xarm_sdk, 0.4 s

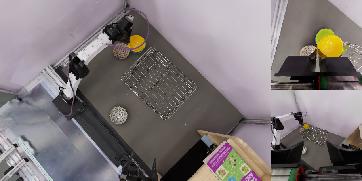R 155 -216 473, 86 52 0, 52 -86 0, 89. L 549 323 143, 52 15 -84, 47 -88 13, 4. Camera 238 -79 1199, 11 11 -99, 73 -68 0
right.set_servo_cartesian([155.3, -215.5, 473.2, 6.7, -89.9, -155.6])
right.set_gripper_position(850)
left.set_servo_cartesian([548.6, 322.8, 142.8, 171.2, -31.9, 32.7])
left.set_gripper_position(42)

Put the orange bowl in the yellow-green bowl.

right.set_servo_cartesian([155.1, -215.7, 473.3, 37.1, -89.9, -186.0])
left.set_servo_cartesian([554.5, 320.0, 150.8, 170.7, -32.9, 35.2])
left.set_gripper_position(0)
